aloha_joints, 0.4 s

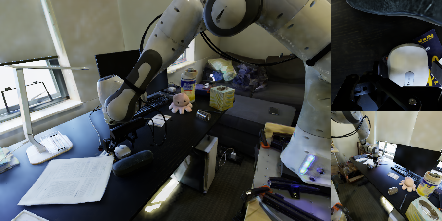R joints 19 52 -1 -90 1 141 35, 649 213 14, -2 -1 -100, 27 96 -2, 85. Camera 144 607 510, 50 -75 -44, -84 -54 -5
[0.332, 0.910, -0.014, -1.567, 0.018, 2.455, 0.614, 0.97]

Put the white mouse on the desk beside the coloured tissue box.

[0.326, 0.914, -0.007, -1.572, 0.017, 2.491, 0.603, 0.96]
